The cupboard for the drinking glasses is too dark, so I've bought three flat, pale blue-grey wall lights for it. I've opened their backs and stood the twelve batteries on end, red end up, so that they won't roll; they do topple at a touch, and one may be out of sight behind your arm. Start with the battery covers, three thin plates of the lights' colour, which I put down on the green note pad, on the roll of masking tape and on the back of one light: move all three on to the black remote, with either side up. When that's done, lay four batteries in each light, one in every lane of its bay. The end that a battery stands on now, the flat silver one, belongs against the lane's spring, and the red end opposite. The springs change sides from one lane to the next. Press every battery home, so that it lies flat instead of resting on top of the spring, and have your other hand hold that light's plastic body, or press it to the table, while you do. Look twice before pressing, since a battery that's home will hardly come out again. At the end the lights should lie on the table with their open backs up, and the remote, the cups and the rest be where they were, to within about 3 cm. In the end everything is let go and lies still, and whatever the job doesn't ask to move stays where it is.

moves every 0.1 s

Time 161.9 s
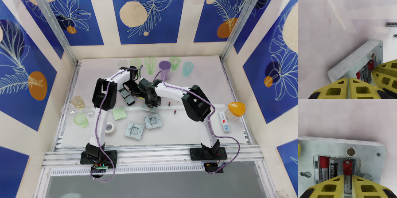C559 R504738382498599517598505480008 L494738391563573473562432461000

R496483501505502503494 L495507498500500504500
R496483501505502503494 L495507498499500504500
R497484501505501503494 L495507499500500504500
R496484502504500503494 L495507499500500504500
R496485502503500503494 L495507498499500504500
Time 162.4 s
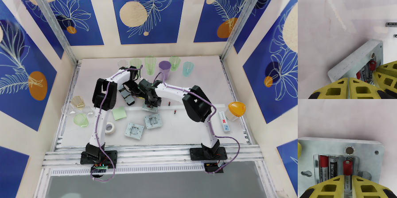C559 R504737381498598519597506478008 L494738391563573473562432461000

R496486502503499503494 L495507498499500504500
R497490502 L495507499500500504500
R498494503 L495507499500500504500
R500499502 L495507498500500504500
L495507498499500504500
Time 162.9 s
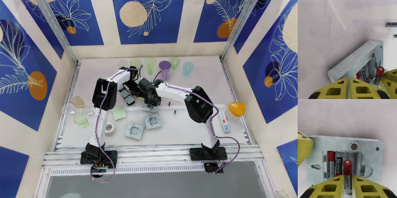C559 R503734382496598521597509479007 L494738391563573473562432461000

L495507499499500504500
R501498502 L495506499500500504500
R502496502 L495507499500500504500
R502494502 L495507498500500504500
R501493503 L495507499500500504500
R501495503499501500494 L495507498499500504500
R500496503499502501494 L495507498499500504500
R499498504498503501494 L495507499500500504500
R499501504498504501494 L495507498500500504500
R499504503498504501494 L495507498499500504500
R499509501497503500494 L495507499499500504500
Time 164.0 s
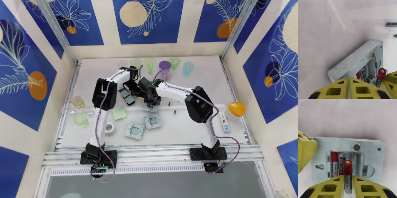C559 R502733382495597522597510477007 L494738391563573473562432461000

R500510501497503500494 L495507498499500504500
R500509501497502500494 L495506499500500504500
R500509501497502500494 L495506499500500504500
R500509501497502500494 L495507499500500504500
R500509501497502500494 L495507499500500504500
R500509501497502500494 L495507498499500504500
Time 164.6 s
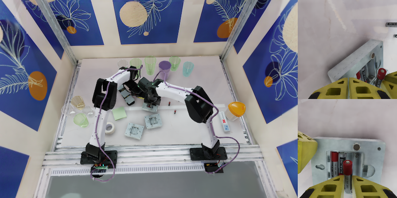C559 R502733382495597522597511476007 L494738391563573473562432461000

R500509501 L495507499499500504500
R500509501 L495506499500500504500
R501507502 L495507499500500504500
R501503502 L495507499500500504500
R500499502 L495507498499500504500
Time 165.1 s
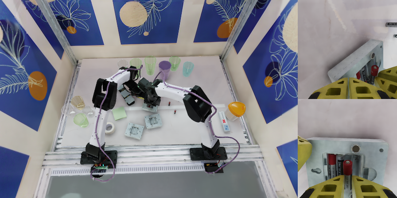C559 R502735382495598519596510475007 L494738391563573473562432461000

R500498501 L495507498499500504500
L495507499499500504500
L495507499500500504500
L495506499500500504500
R500498499 L495506499500500504500
R499495498 L495507498500500504500
R499495497 L495507498499500504500
R500495496 L495507498499500504500
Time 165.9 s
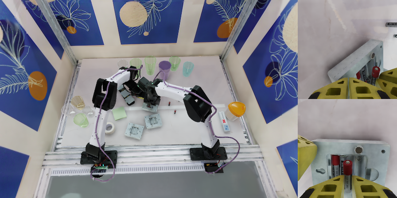C559 R501734383494598520596511475007 L494738391563573473562432461000

R501500495 L495507498500500504500
R501503495 L495506499500500504500
R501503495 L495507498499500504500
R501503495 L495507498499500504500
R501503495 L495507498500500504500
R501503495 L495507498500500504500
R502503495 L495507499500500504500
R502503496 L495507499500500504500
R502503496 L495507498499500504500
R502502497 L495507498499500504500
R501501498 L495507499500500504500
L495506499500500504500
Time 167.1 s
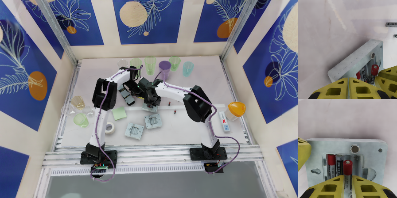C559 R502735382496598519596509474007 L494738391563573473562432461000

L495507499500500504500
L495507499499500504500
L495507499499500504500
L495506499500500504500
L495506499500500504500
L495507499500500504500
R499499500500500500514 L495506499500500504500
R500499500500500500507 L495507498500500504500
L495507498499500504500
L495507499499500504500
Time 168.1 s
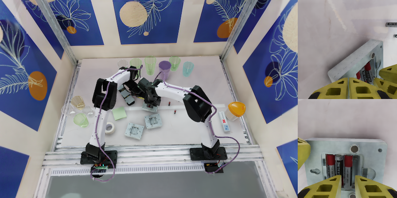C559 R502735382496598519596509474014 L494738391563573473562432461000

L495507499500500504500
L495506499500500504500
L495507498500500504500
R499494500 L495507498499500504500
R499490500 L495507498499500504500
R499486500 L495507498500500504500
R499482500 L495507499500500504500
R499481500498500501500 L495507499499500504500
R498481500496500501500 L495507499500500504500
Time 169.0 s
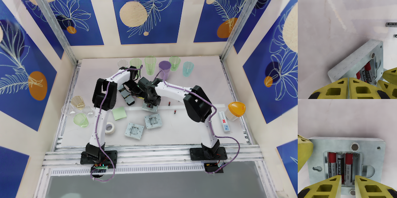C559 R502733382496598518596509474014 L494738391563573473562432461000

R498485498490500502500 L495507499500500504500
R499490496485499503500 L495506499500500504500
R501500493478499502500 L495507498499500504500
R506512491473498501500 L495507499500500504500
R508518489472498500500 L495507499500500504500
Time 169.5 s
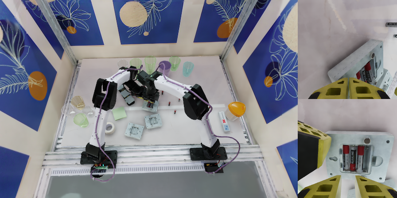C559 R499729383490599504596510473014 L494738391563573473562432461000

R508518486472497500500 L495507499499500504500
R507511486478497500500 L495507499500500504500
R505510487482497501500 L495507499500500504500
R507510488485498500500 L495506499500500504500
R506509491488499500500 L495506499500500504500
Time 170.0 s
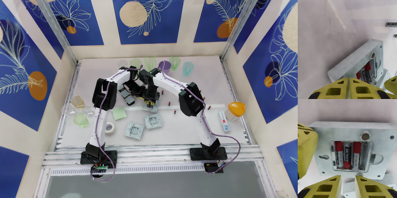C559 R499732380490598486596506474014 L494738391563573473562432461000

R506508495491500500500 L495507499499500504500
R506506496492500500500 L495507498499500504500
R506505497493500499500 L495507498500500504500
R506505497494500499500 L495507499500500504500
R506505498494500499500 L495507498499500504500
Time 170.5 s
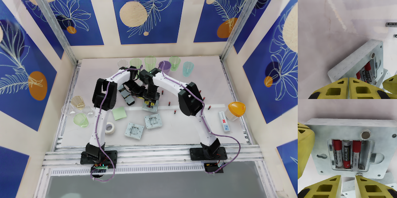C559 R499733379489598482596506474014 L494738391563573473562432461000

R506505498495500499500 L495507499500500504500
R504503499496500499500 L495507499500500504500
R502501498 L495506498500500504500
L495507498499500504500
L495507498499500504500
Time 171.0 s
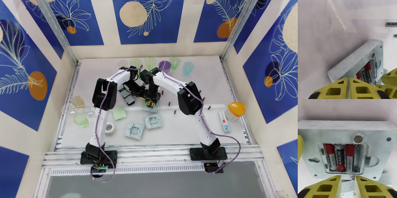C559 R501734379490597478596504473014 L494738391563573473562432461000

L495507498500500504500
L495507498500500504500
L495507499499500504500
R499502497501500500493 L494508498499500504500
R498505495501500500493 L494509498499500505500
R499506495 L494509498499500505500
R498506498 L494509498499500505500
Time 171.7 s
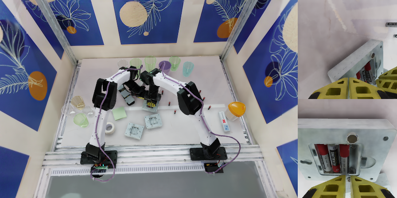C559 R502736377492597476596501473004 L494738391563573473562432461000

R496503501503500502500 L494509498499500505500
R494503502503500502500 L494509498499500505500
R495504502503500502500 L494509498499500505500
R495505502503500502500 L494509498499500505500
R495508501 L494509498499500505500
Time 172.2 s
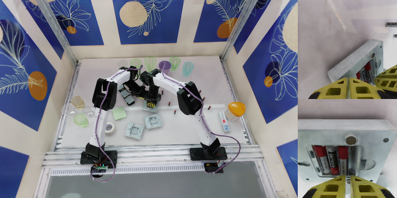C559 R502736377492597476596501473004 L494738391563573473562432461000

R496511501502500501500 L494509498499500505500
R498518499501500499500 L494509498499500505500
R500523498501500497500 L494509498499500505500
R500524498501500497500 L494509498499500505500
R502526497500499496500 L494509498499500505500
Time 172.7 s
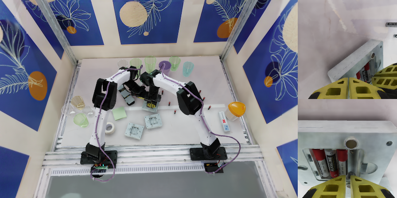C559 R502738377492597476596502473004 L494738391563573473562432461000

R503528497500499495500 L494509498499500505500
R503527497500499495500 L494509498499500505500
R502526497500499495500 L494509498499500505500
R501522498500499496500 L494509498499500505500
R500519498500500497500 L494509498499500505500
R499517499501500498500 L494509498499500505500
R498514500 L494509498499500505500
R497512501502500499500 L494509498499500505500
R496509501 L494509498499500505500
R496509502 L494509498499500505500
R496509502 L494509498499500505500
R496509501 L494509498499500505500
R496509502 L494509498499500505500
R496509502 L494509498499500505500
R497509502 L494509498499500505500
R496508502 L494509498499500505500
R496508501 L494509498499500505500
R496508501 L494509498499500505500
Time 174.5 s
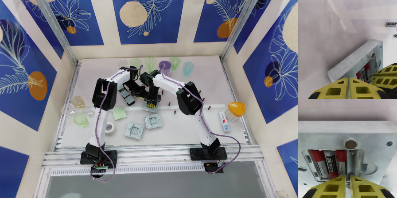C559 R502738377492597476596501473004 L494738391563573473562432461000

R496508501 L494509498499500505500
R496508501 L494509498499500505500
R496508501 L494509498499500505500
R496508501 L494509498499500505500
R496508501 L494509498499500505500
R497508501 L494509498499500505500
R499501500 L494509498499500505500
R502494500500500500500 L494509498499500505500
R501488500 L494509498499500505500
R501481500 L494509498499500505500
R501471500 L494509498499500505500
R504463497 L494509498499500505500
R518462498496507500500 L494509498499500505500
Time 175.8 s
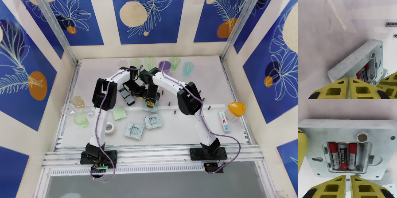C559 R500733379490597478596504473004 L494738391563573473562432461000

R531465499492513500500 L494509498499500505500
R545468502491518501500 L494509498499500505500
R553465507491521503500 L494509498499500505500
R547464504493518504500 L494509498499500505500
R543463504494516506500 L494509498499500505500
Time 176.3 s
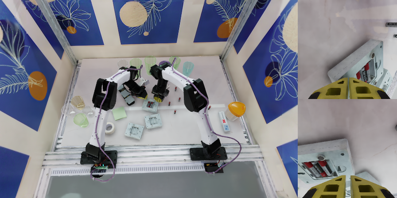C559 R514731384487595473589500454004 L494738391563573473562432461000

R541465501494515507500 L494509498499500505500
R541468499493514507500 L494509498499500505500
R545470501493515506500 L494509498499500505500
R547472502494515507500 L494509498499500505500
R544472500494514507500 L494509498499500505500
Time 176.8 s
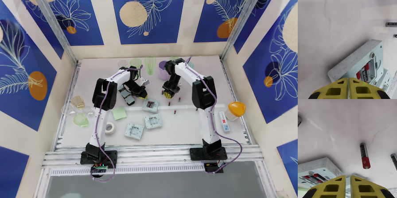C559 R529730390477593470578499438004 L494738391563573473562432461000

R543474499494514507500 L494509498499500505500
R538475499495513507500 L494509498499500505500
R534476496495511507500 L494509498499500505500
R526476493496509506500 L494509498499500505500
R521477491496508506500 L494509498499500505500
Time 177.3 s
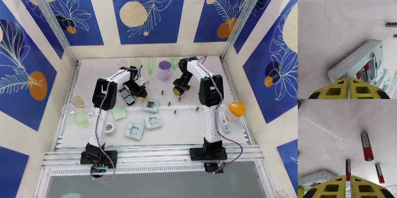C559 R543730394469590470567498426004 L494738391563573473562432461000

R517479490496507506500 L494509498499500505500
R515480491496507506500 L494509498499500505500
R514480491497507506500 L494509498499500505500
R513481491497506505500 L494509498499500505500
R512482491497506505500 L494509498499500505500
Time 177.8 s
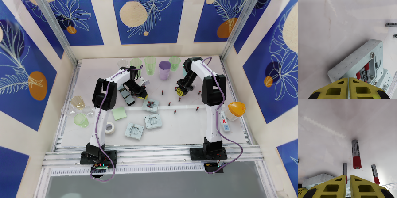C559 R547731395465589469562497422004 L494738391563573473562432461000

R511481493498506505500 L494509498499500505500
R511482493497506505500 L494509498499500505500
R509482492498505504500 L494509498499500505500
R507482492498504504500 L494509498499500505500
R504482491498503504500 L494509498499500505500
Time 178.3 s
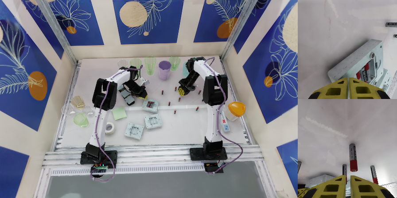C559 R549731396463588470560497420004 L494738391563573473562432461000

R504482491498503504500 L494509498499500505500
R504482491498503504500 L494509498499500505500
R504482491498503504500 L494509498499500505500
R504483491498502503500 L494509498499500505500
R502484492 L494509498499500505500
R500486495 L494509498499500505500
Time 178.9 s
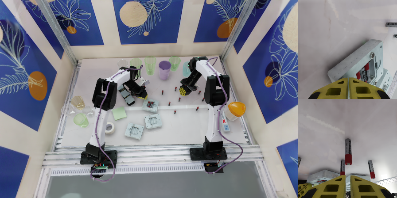C559 R551728394460586469557497418004 L494738391563573473562432461000

R499492496 L494509498499500505500
R499498498 L494509498499500505500
L494509498499500505500
R500502501 L494509498499500505500
R500502501 L494509498499500505500
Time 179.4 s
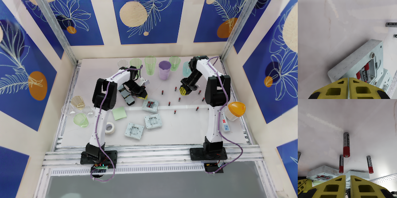C559 R550726393459586469557498418004 L494738391563573473562432461000

R500502501 L494509498499500505500
R500502501 L494509498499500505500
R500502501 L494509498499500505500
R500502501 L494509498499500505500
R500502501 L494509498499500505500
R500502501 L494509498499500505500
R497511500500500500531 L494509498499500505500
R495518499500500500531 L494509498499500505500
R495519499500500500516 L494509498499500505500
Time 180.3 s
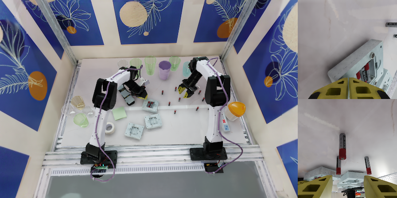C559 R551728391460585467557495418034 L494738391563573473562432461000

R494520504 L494509498499500505500
R493519508504501500500 L494509498499500505500
R493520507504501500500 L494509498499500505500
R492519507503501500500 L494509498499500505500
R493514507503501500500 L494509498499500505500
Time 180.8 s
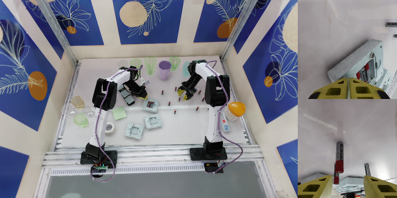C559 R550732391460586467557496418034 L494738391563573473562432461000

R493513507503501500500 L494509498499500505500
R493515506 L494509498499500505500
R493517505 L494509498499500505500
R492517505 L494509498499500505500
R493515505 L494509498499500505500
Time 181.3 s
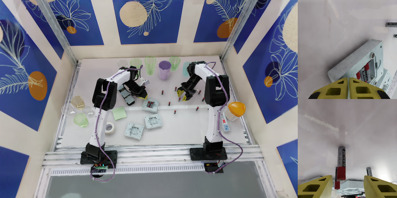C559 R550734391460586468557497418034 L494738391563573473562432461000

R494513505 L494509498499500505500
R494511505 L494509498499500505500
R494511505 L494509498499500505500
R494510504 L494509498499500505500
R495510504 L494509498499500505500
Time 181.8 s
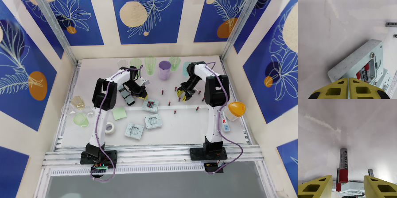C559 R549735391460586470557498418034 L494738391563573473562432461000

R495509503 L494509498499500505500
R497508502 L494509498499500505500
R498506501 L494509498499500505500
R500504500 L494509498499500505500
L494509498499500505500
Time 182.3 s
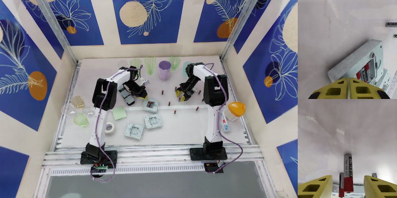C559 R548737392460586470557498418034 L494738391563573473562432461000

L494509498499500505500
L494509498499500505500
R500499500500499500466 L494509498499500505500
R500499499500499500466 L494509498499500505500
R500499500500499500487 L494509498499500505500
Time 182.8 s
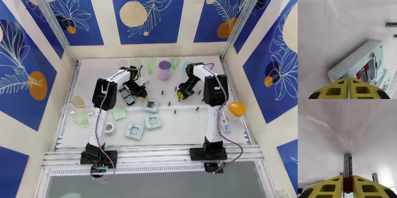C559 R548737392459586470557498418009 L494738391563573473562432461000

R500499500500499500492 L494509498499500505500
R500499500500499500492 L494509498499500505500
R500499500500500500492 L494509498499500505500
L494509498499500505500
L494509498499500505500
L494509498499500505500
L494509498499500505500
R500494500 L494509498499500505500
R500489500 L494509498499500505500
R500480500 L494509498499500505500
R500470500 L494509498499500505500
R496465498506497496492 L494509498499500505500
R492462495512494491492 L494509498499500505500
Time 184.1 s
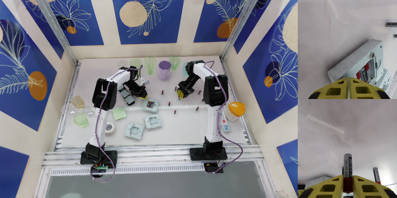C559 R547734393460587471558499418009 L494738391563573473562432461000

R488461492517491487492 L494509498499500505500
R487458492521491484492 L494509498499500505500
R489464495523492483492 L494509498499500505500
R490472500525493483492 L494509498499500505500
R489478503526494483492 L494509498499500505500
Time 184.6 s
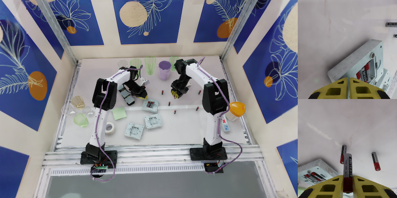C559 R538723387478596483571504430009 L494738391563573473562432461000

R487480506528494483492 L494509498499500505500
R484481508529494484492 L494509498499500505500
R483481510530495484492 L494509498499500505500
R482483512531495485492 L494509498499500505500
R481484513532495486492 L494509498499500505500
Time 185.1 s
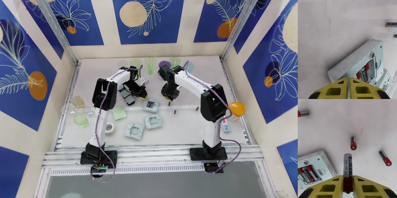C559 R527722382498600504582504443009 L494738391563573473562432461000

R481486513533495487492 L494509498499500505500
R480486514533495487492 L494509498499500505500
R480487516534496488492 L494509498499500505500
R479488517535496489492 L494509498499500505500
R480493517534496489492 L494509498499500505500
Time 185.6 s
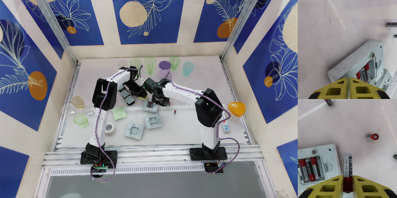C559 R517724378512594531591502458009 L494738391563573473562432461000

R480496517534495489492 L494509498499500505500
R482501518532496490492 L494509498499500505500
R485505519529497491492 L494509498499500505500
R488505519526498492492 L494509498499500505500
R493497519522500496492 L494509498499500505500
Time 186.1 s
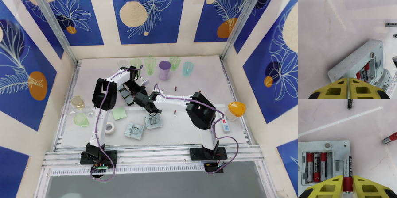C559 R510730377520582553595498469009 L494738391563573473562432461000

R494494518520500497492 L494509498499500505500
R495493516519500498492 L494509498499500505500
R495496514518500497492 L494509498499500505500
R496498512516499497492 L494509498499500505500
R496497512516499497492 L494509498499500505500
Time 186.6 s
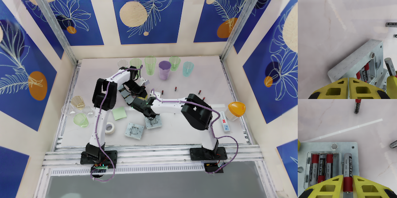C559 R508733378521576562596497471009 L494738391563573473562432461000

R496496512516499497492 L494509498499500505500
R496496512515499497492 L494509498499500505500
R497494511513500498492 L494509498499500505500
R499491512512500499492 L494509498499500505500
R500489512511501500492 L494509498499500505500
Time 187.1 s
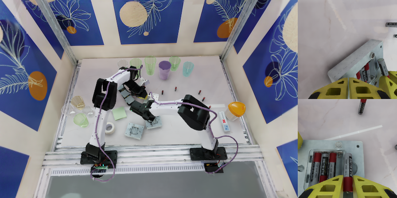C559 R506735379521572567596496474009 L494738391563573473562432461000

R501489511510501500492 L494509498499500505500
R501489510510501500492 L494509498499500505500
R501489510510501500492 L494509498499500505500
R501490509509501500492 L494509498499500505500
R500490507507501500492 L494509498499500505500
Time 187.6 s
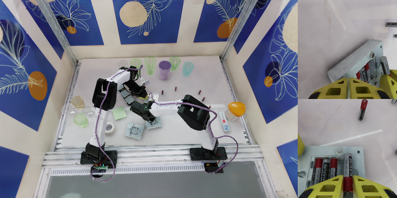C559 R507734381522567571596497473009 L494738391563573473562432461000

R500492505504501500492 L494509498499500505500
R500494502 L494509498499500505500
R500496501 L494509498499500505500
R499497500 L494509498499500505500
R499498500 L494509498499500505500
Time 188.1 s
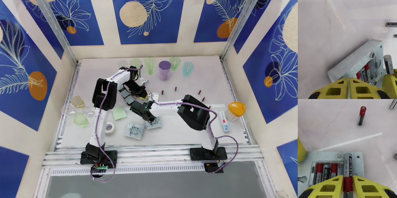C559 R507732381523565572596497472009 L494738391563573473562432461000

R499498500 L494509498499500505500
R499498500 L494509498499500505500
R499498500 L494509498499500505500
R499498500 L494509498499500505500
R498498500 L494509498499500505500
R498498500 L494509498499500505500
R498498500 L494509498499500505500
R498498500 L494509498499500505500
R496499500 L494509498499500505500
R493501499 L494509498499500505500
R492503498500500501492 L494509498499500505500
R492507497500500501492 L494509498499500505500
R496510497 L494509498499500505500
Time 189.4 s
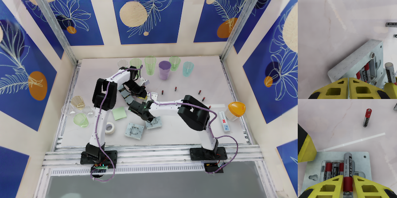C559 R504731381520565574596500473009 L494738391563573473562432461000

R498513498 L494509498499500505500
R500515499 L494509498499500505500
R500517499 L494509498499500505500
R500520499 L494509498499500505500
R501519499 L494509498499500505500
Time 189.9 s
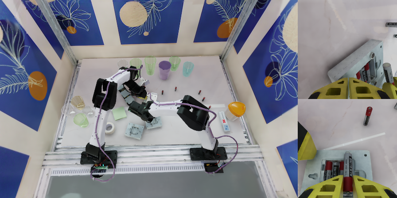C559 R504732381520565573596500473009 L494738391563573473562432461000

R501517499 L494509498499500505500
R501515499 L494509498499500505500
R501515498 L494509498499500505500
R501515498 L494509498499500505500
R501513498 L494509498499500505500
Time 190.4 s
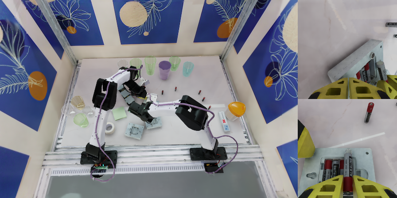C559 R504734381521565573596500473009 L494738391563573473562432461000

R502509498 L494509498499500505500
R502505499 L494509498499500505500
R502502499 L494509498499500505500
R503502499 L494509498499500505500
R503502499 L494509498499500505500
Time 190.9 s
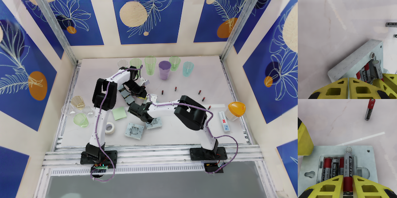C559 R504735381521565573596500473009 L494738391563573473562432461000

R502502499 L494509498499500505500
L494509498499500505500
L494509498499500505500
R501501500500500499514 L494509498499500505500
R501501499500500499505 L494509498499500505500
L494509498499500505500
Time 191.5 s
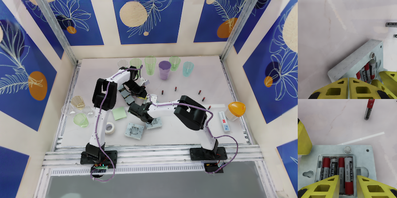C559 R504735381521565573596499473016 L494738391563573473562432461000

L494509498499500505500
L494509498499500505500
L494509498499500505500
L494509498499500505500
R500495500 L494509498499500505500
R500490501 L493509498499500505500
R500487501 L494509498499500505500
R500483501 L494509498499500505500
R500481502498500500500 L494509498499500505500
R500478503496500500500 L494509498499500505500
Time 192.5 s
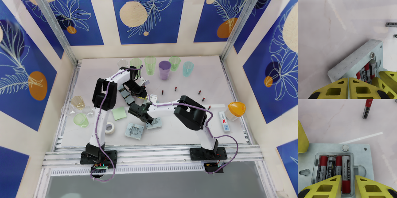C559 R504736380523565572596497473014 L494738391563573473562432461000

R498478505491501501500 L494509498499500505500
R499481507485501501500 L494509498499500505500
R501487507481501500500 L494509498499500505500
R506496507478501498500 L494509498499500505500
R508503502482500496500 L494509498499500505500
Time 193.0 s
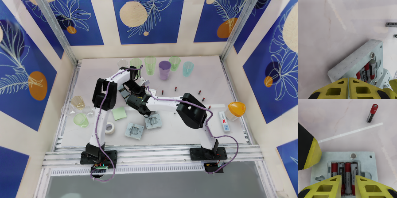C559 R502731384522575563596496471014 L494738391563573473562432461000

R508508498484499495500 L494509498499500505500
R507509496486498496500 L494509498499500505500
R504504499489499498500 L494509498499500505500
R503499502492500499500 L494509498499500505500
R503496502494500500500 L494509498499500505500
